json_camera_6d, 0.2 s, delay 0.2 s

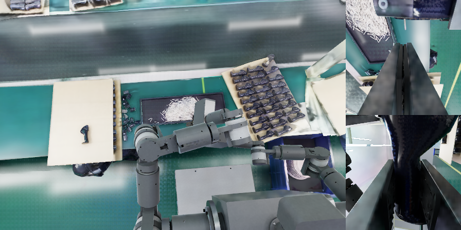R 93 100 956, -98 -11 -16, -19 26 95, 17. L 72 43 929, -35 15 92, -11 97 -20, 0. Camera 1139, 0 -27 -96
{"right": {"position": [0.093, 0.100, 0.956], "rotation": [0.064, -0.958, 0.279, -0.190, 0.263, 0.946], "gripper": 0.017}, "left": {"position": [0.072, 0.043, 0.929], "rotation": [0.930, 0.170, 0.327, -0.106, 0.973, -0.204], "gripper": 0.000}}

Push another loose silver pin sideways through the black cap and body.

{"right": {"position": [0.092, 0.101, 0.952], "rotation": [0.061, -0.956, 0.287, -0.196, 0.271, 0.942], "gripper": 0.000}, "left": {"position": [0.070, 0.043, 0.935], "rotation": [0.932, 0.165, 0.322, -0.104, 0.974, -0.201], "gripper": 0.000}}
